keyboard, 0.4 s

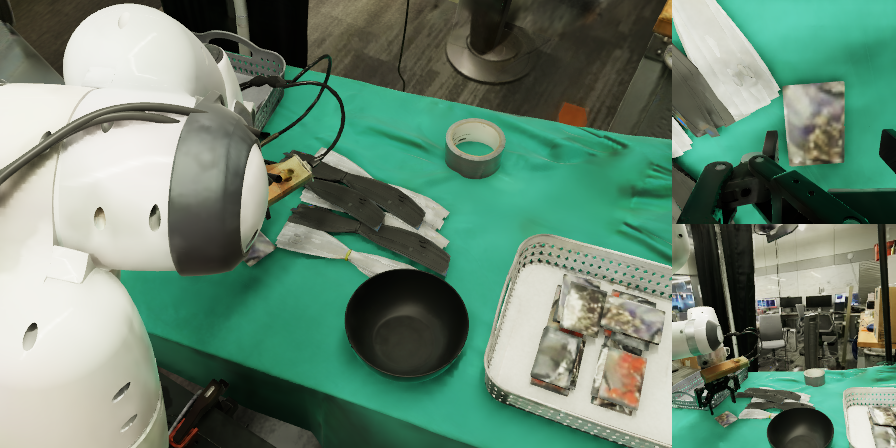R -142 919 607, 8 100 -3, -79 4 -61, 72. Camera 961, 0 83 56, 100 0 0

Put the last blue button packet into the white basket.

> d1 f24 e1 x1
